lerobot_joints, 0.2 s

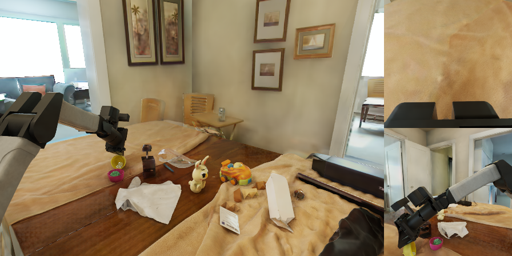R joints 39 135 107 -7 -3 -2, 477 401 51, 59 55 -59, 68 -74 -1, 0. Camera 126 -466 437, 63 72 -29, 76 -65 0
{"j1.pos": 39.3, "j2.pos": 135.2, "j3.pos": 106.6, "j4.pos": -7.4, "j5.pos": -3.0, "j6.pos": -1.5, "grip.pos": 0}

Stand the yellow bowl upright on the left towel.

{"j1.pos": 38.6, "j2.pos": 133.2, "j3.pos": 103.9, "j4.pos": 1.2, "j5.pos": -3.8, "j6.pos": -2.4, "grip.pos": 0}
